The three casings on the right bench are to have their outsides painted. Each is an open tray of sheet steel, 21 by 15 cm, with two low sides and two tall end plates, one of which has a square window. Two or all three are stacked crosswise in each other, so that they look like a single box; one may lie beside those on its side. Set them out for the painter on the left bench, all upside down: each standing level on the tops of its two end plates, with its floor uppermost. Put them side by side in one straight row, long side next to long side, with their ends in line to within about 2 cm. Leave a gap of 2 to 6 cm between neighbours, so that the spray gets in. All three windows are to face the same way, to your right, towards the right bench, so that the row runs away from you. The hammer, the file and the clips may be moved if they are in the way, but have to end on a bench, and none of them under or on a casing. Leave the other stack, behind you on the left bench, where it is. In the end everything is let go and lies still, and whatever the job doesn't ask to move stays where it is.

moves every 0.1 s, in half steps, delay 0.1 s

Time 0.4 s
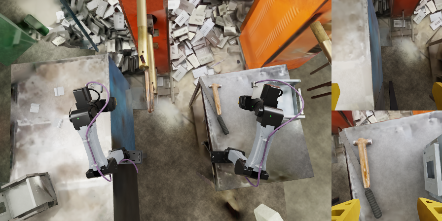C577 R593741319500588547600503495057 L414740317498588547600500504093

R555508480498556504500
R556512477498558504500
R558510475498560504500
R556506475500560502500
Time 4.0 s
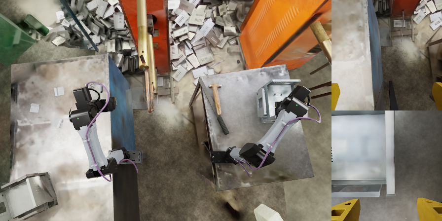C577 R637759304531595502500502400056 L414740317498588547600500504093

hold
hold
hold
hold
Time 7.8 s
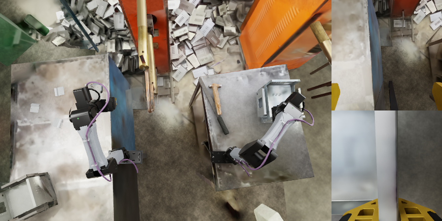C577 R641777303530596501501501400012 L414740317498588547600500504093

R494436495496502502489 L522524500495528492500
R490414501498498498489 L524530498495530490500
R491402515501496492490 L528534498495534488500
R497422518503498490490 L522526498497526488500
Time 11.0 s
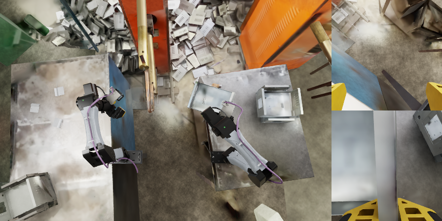C577 R569766304538579547591478464012 L428769316544589514569476432080

R436482527546484502490 L540522473486526479500
R442478529546486502490 L538520473486524481500
R432484526545484504490 L540522469484524479500
R428488526546484504490 L540520469484524479500
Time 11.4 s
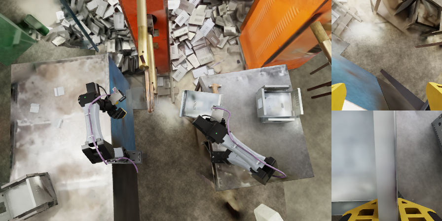C577 R560771302532576556595476479012 L429773315548588508562473426080

R430488526545484504490 L540516469484524479500
R422496524542484503490 L539518467482524479500
R418500525542482503490 L539516465482524479500
R416500523542482503490 L539516463482524479500
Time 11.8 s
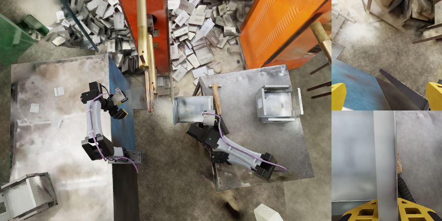C577 R551776299525572565596472494012 L431777315550586501553470421080

R411502519543480505490 L541516463480524480500
R409500519543480505490 L541514461480522480500
R405500518543478505490 L541514461480522478500
R401500516543478507490 L539512459480522478500
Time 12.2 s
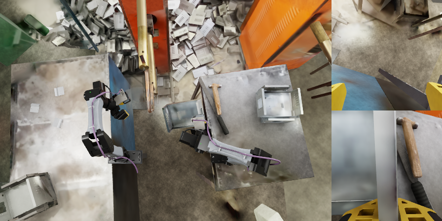C577 R541783297517568571594467509012 L434781314552585494544468416080

R399498514545478508490 L539512459478522478500
R395498513545478510490 L539510459478522480500
R417486517541486513490 L537504459478516480500
R415484515541488515490 L537502457478516480500
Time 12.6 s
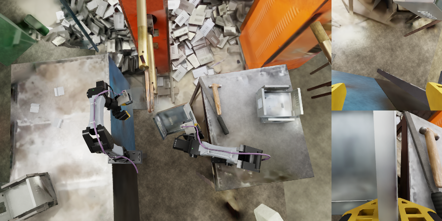C577 R529791295508564577589461523012 L436784314554583488534465413080

R413484511543486515490 L537504457478516480500
R400494506545482512490 L539506457476518480500
R416486507539488515490 L535502457476514482500
R414482509539490517490 L535500457476514482500
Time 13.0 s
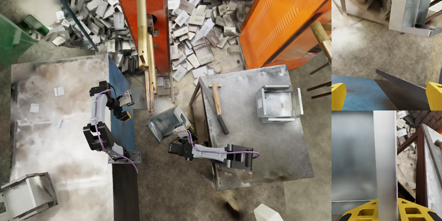C577 R519796293500559581584456532012 L437787313554582482527463411080

R408478509542490521490 L535502457474516482500
R394482505544488521490 L538506455474518480500
R388478501544488525490 L538506455472518480500
R388468503542492529490 L534500455474516482500
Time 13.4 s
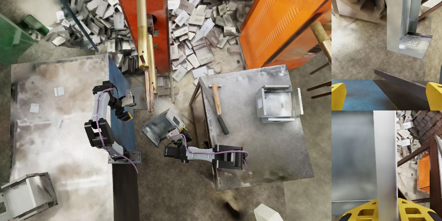C577 R511803291494554584577450538012 L439790312555580476519460410080

R392454507541496535490 L533496457474514482500
R398444508539500539490 L531492457475512484500
R419438511535504539490 L529488460477508484500
R431438510533506537490 L527486460477508486500
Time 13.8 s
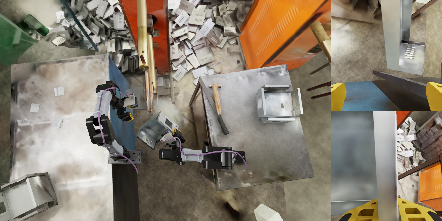C577 R501807290486548586573446542012 L441793311554579471512458410080

R437440509533508535490 L525484460477506486500
R439442509531508536490 L525486460475506486500
R440444507529508536490 L525486460475506486500
R442442507527510538490 L525484460475504486500
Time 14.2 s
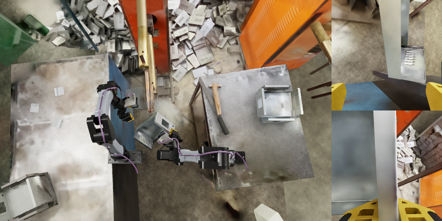C577 R496807290483544588572445542012 L442794311554578469509458410080

R444440507527510538490 L525482460477504486500
R444440507527510538490 L523482460477504488500
R450440506525512538490 L523482460475504488500
R454442506525512538490 L523482460475504488500
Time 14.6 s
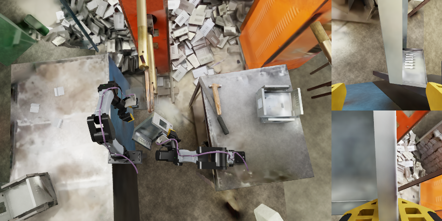C577 R493807289480542589571444542012 L442794311554578468507458409080

R460440507523514538490 L521482462475502488500
R464442507521514538490 L521480462477502488500
R466442507521514536490 L521478462477500488500
R466442507521514536490 L517480464477500490500
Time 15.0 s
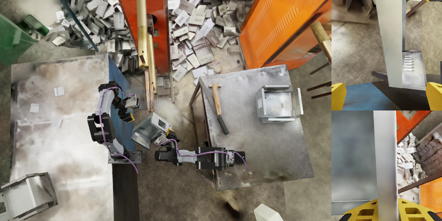C577 R492806289480540589571444542012 L443794310555577466505457410080

R470446506519514537490 L514482469479500492500
R483454507517514531490 L508486475484500495500
R495466508512512523490 L505488482490500497500
R501478510509510515490 L501492488
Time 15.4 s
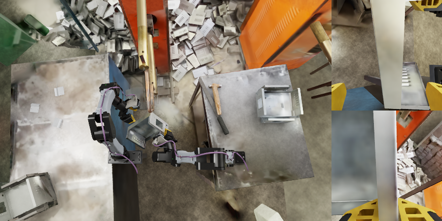C577 R487802289478534592578450537012 L445793307558572461503450413080

R505488508507506507490 L500496494
R502494504504504504490
R504500502
R504504502
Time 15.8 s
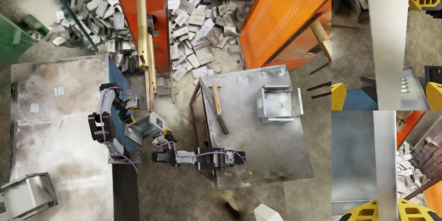C577 R487799290479529594582453532012 L445792306558570459503448415080

R502504500
R502504500
R502504500 L510512495
L519526490504498500500
L527534488
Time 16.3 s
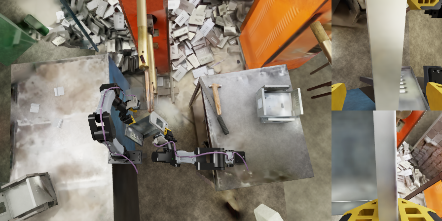C577 R487799290480528594582453532012 L446793304558569457502446416080

R502504500 L528532500510496499500
L523524510514494501500
R502504500 L519518516516494501500
R502504500 L513512517516494503500
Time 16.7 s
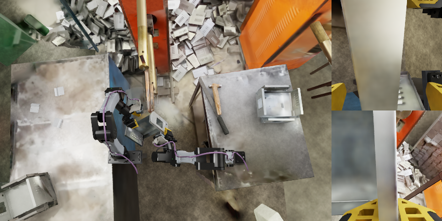C577 R487799290480528594582453532012 L450798300558567454501443418080

L511508517516494503500
L511506515514496503500
L511506511512496501500
L513508509512496501500
